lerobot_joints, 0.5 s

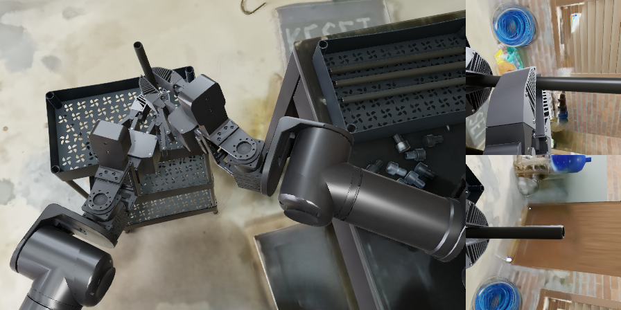R joints -39 -30 65 -106 -47 17 -25, 528 84 835, 77 59 -23, 62 -79 4, 13. L joints -1 24 -26 -109 21 16 10, 533 83 768, 91 -36 -21, -37 -93 0, 12. Camera 147 -4 1467, 35 -4 -94, -12 -99 0
{"right_j1.pos": -38.7, "right_j2.pos": -29.6, "right_j3.pos": 64.7, "right_j4.pos": -105.9, "right_j5.pos": -46.5, "right_j6.pos": 17.2, "right_j7.pos": -25.1, "right_grip.pos": 13, "left_j1.pos": -0.8, "left_j2.pos": 24.3, "left_j3.pos": -26.1, "left_j4.pos": -108.8, "left_j5.pos": 21.0, "left_j6.pos": 16.5, "left_j7.pos": 9.8, "left_grip.pos": 13}

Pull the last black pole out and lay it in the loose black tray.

{"right_j1.pos": -38.7, "right_j2.pos": -29.5, "right_j3.pos": 64.7, "right_j4.pos": -105.6, "right_j5.pos": -46.4, "right_j6.pos": 17.2, "right_j7.pos": -25.0, "right_grip.pos": 0, "left_j1.pos": 0.8, "left_j2.pos": 25.5, "left_j3.pos": -25.6, "left_j4.pos": -110.9, "left_j5.pos": 21.5, "left_j6.pos": 16.5, "left_j7.pos": 9.8, "left_grip.pos": 45}
